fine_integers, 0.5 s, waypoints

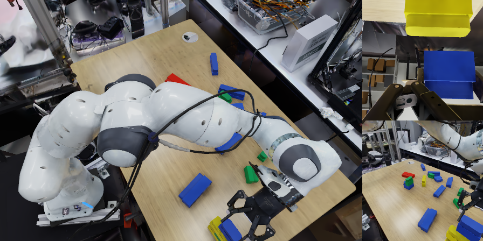R 420 -350 202, -80 -18 -57, 23 -97 -1, 63. Camera 244 -407 978, 19 50 -85, 94 -35 0
41973,-35012,20215,26787,3152,-14040,6325

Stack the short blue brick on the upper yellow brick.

42054,-35216,18558,26635,3205,-14139,2268
